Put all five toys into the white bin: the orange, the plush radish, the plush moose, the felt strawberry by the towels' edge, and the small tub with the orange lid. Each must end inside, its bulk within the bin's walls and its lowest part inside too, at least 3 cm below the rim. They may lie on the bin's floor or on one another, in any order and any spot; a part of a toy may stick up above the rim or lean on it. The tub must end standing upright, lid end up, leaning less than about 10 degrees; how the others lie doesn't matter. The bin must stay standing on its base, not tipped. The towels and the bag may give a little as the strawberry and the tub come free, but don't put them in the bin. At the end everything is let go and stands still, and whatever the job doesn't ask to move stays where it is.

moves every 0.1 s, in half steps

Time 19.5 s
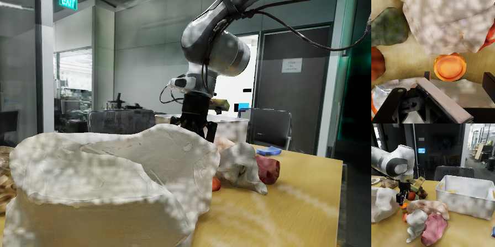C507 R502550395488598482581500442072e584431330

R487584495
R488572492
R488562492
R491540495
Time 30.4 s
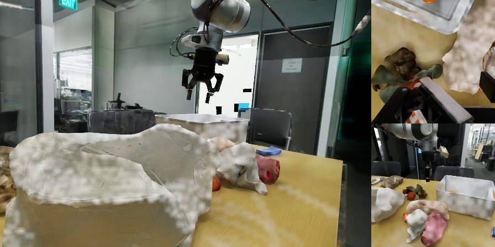C507 R510513433489599499592509461066e584433335

R572576277516486487500
R562554295522486491500
R555530313526486495500
R549520325529486496500
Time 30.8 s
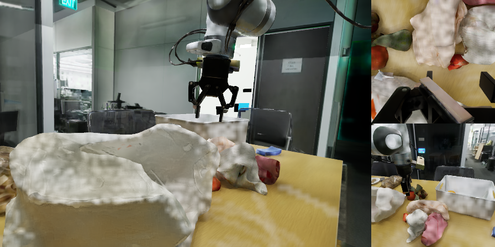C507 R517523401494600504596507471066e600430314

R542546369525490498500e593528377
R533574410522494499500
R522598465517500499500
R512610502512504497500
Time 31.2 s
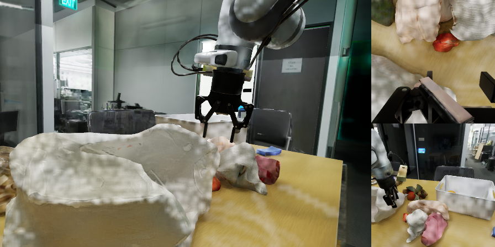C507 R521535385493599511597509478066e610433301

R503590523507506497500
R496568530506506498500
R492536532506506498500
R489512531506504498500
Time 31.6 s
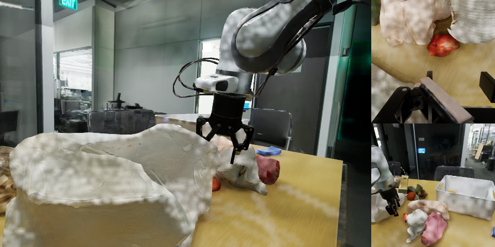C507 R522547385493599512597510477066e607432304

R490498528506504498500
R491490525507504497500
R493488525507504497500
R493490525506504498500
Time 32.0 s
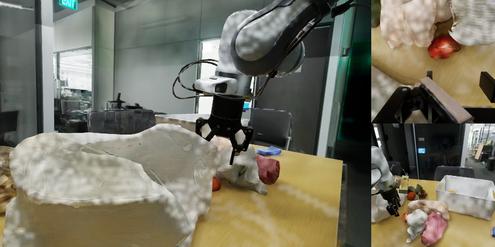C507 R522547386493599513597510477066e606432305

R492490521503504497500
R492494517
R493498509
R497500503
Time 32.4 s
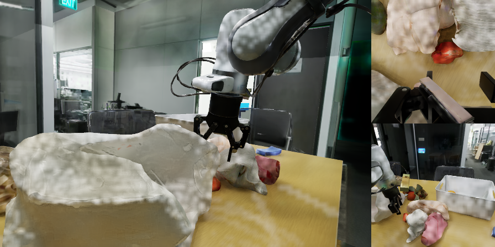C507 R521546388494599515597510476066e605431306

hold
R503500497
R505498496
R505498496
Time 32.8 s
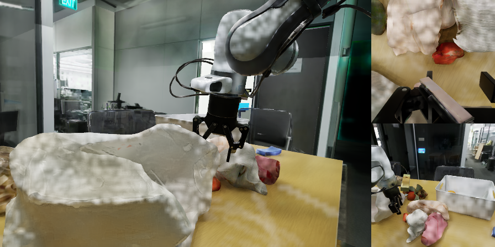C507 R521546389495599514597509476066e604431307

R505498496
R503498497
R503498497
R502496499
R502496499
R495516504496494495500
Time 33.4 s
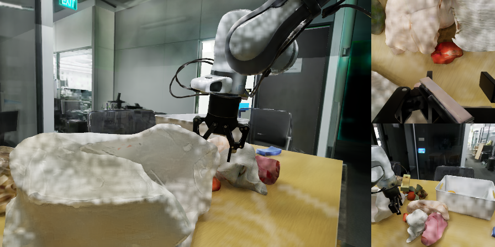C507 R521546388495599514597508476066e603431307

R490538511492488491500
R487560514490486487500
R482578519488484488500
R482586519490486491500
